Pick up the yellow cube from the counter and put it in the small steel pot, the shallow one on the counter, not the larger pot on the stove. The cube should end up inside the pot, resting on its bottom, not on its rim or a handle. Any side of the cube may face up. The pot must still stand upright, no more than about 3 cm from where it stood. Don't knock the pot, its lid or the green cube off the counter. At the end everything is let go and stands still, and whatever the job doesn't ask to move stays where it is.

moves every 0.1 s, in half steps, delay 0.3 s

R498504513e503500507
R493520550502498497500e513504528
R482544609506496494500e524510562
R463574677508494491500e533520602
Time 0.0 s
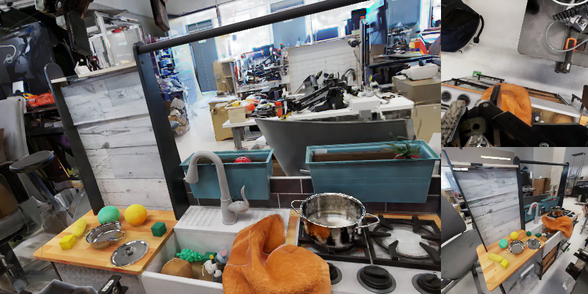C518 R474490321502596471401506513088e396392256

R432608737511492491500e540536645
R446590688508494496500e536532623
R421614710509494497500e530550645
R387638735514496497500e515568664
R411606686514498497500e508558628
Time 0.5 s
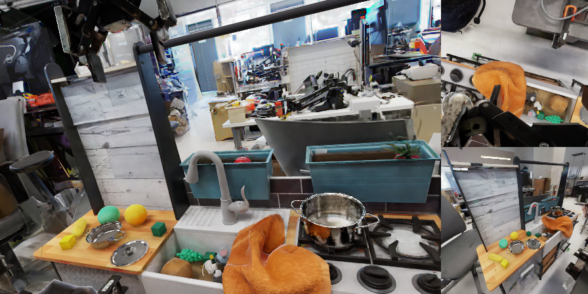C518 R466499344508597476401510508088e398394266

R362640706514496500500e492578649
R313670714518496502500e474602661
R352632666515498503500e477584624
R308662663514498504500e459606632
R279682650516500508500e442622630
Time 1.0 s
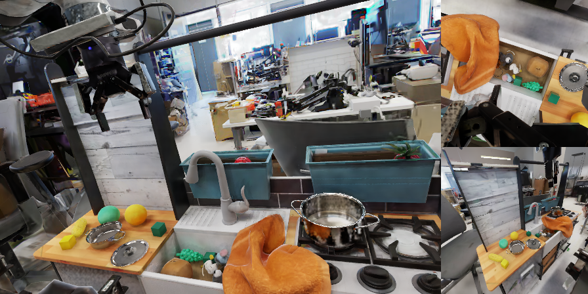C518 R443523380510598484401511503088e400404290

R332636614513502506500e455598595
R307654597512504508500e442612593
R299656580512504511500e435618582
R292656565513506513500e431620574
R315642546511506512500e434612559
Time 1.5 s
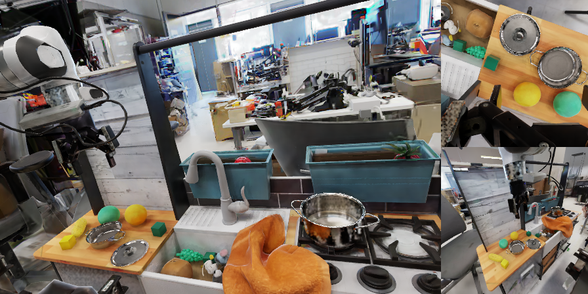C518 R404553405507599493400507500088e391421312

R369604533507506507500e450586541
R435556529504506505500e474554524
R479518527504506505500
R502496526503504502500
R507492519
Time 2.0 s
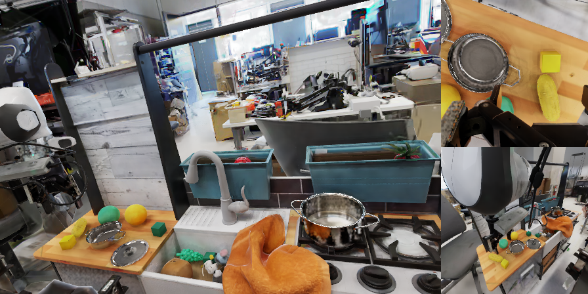C518 R369579412502600498400502501088e379437322

R503494514
R502496508
R501498506
hold
hold
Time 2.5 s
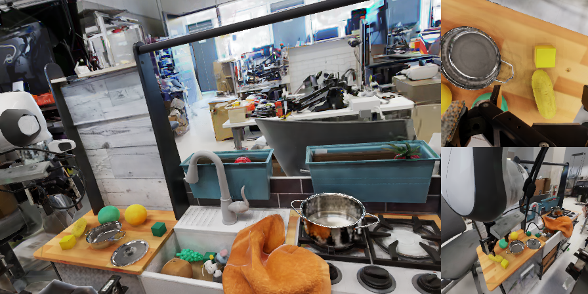C518 R368580414501600500400501502088e378440324

hold
hold
R490526486499498502467
R477550473499496502467
R472560467500494500471
